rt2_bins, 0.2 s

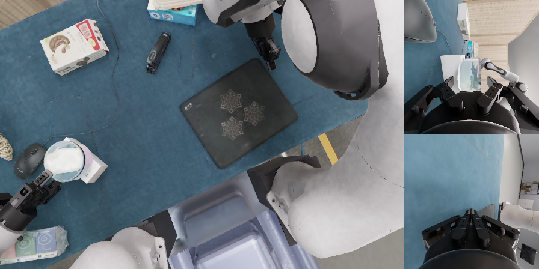R 354 -317 20, -69 -14 -71, -71 -6 70, 1. L 274 335 83, 45 -89 -9, 4 -8 100, 85. Camera 156 -29 799, 10 -3 -99, -37 -93 -1

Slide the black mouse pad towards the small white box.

0 128 133 128 128 128 130 255 128 128 128 128 128 128 0
